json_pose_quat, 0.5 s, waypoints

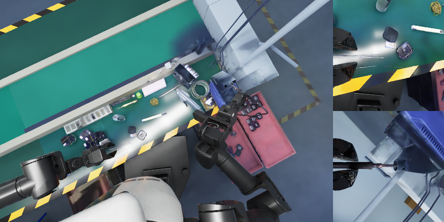R 373 -484 233, 61 -74 -29, 65 25 72, 15. L 187 167 65, 9 -41 -91, -98 -22 1, 23. Camera 281 -134 902, 9 0 -100, -11 -99 -1
{"right": {"position": [0.373, -0.484, 0.233], "rotation": [0.597, 0.611, 0.520, -0.011], "gripper": 0.015}, "left": {"position": [0.187, 0.167, 0.065], "rotation": [0.136, 0.763, -0.609, 0.166], "gripper": 0.023}}

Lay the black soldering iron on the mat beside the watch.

{"right": {"position": [0.345, -0.495, 0.262], "rotation": [0.597, 0.610, 0.521, -0.012], "gripper": 0.000}, "left": {"rotation": [0.137, 0.764, -0.609, 0.165], "gripper": 0.024}}
